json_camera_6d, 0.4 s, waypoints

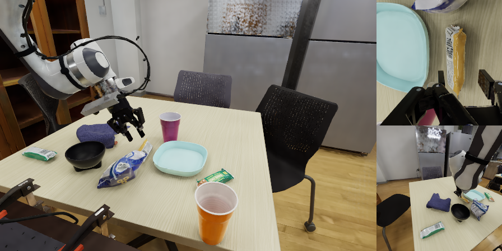R -190 40 734, 40 85 33, -90 30 32, 50. Camera 436, 4 -90 -43
{"arm": {"position": [-0.190, 0.040, 0.734], "rotation": [-0.171, 0.425, -0.889, -0.899, 0.301, 0.316], "gripper": 0.050}}

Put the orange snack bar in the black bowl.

{"arm": {"position": [-0.166, 0.095, 0.752], "rotation": [-0.180, 0.421, -0.889, -0.899, 0.295, 0.323], "gripper": 0.050}}
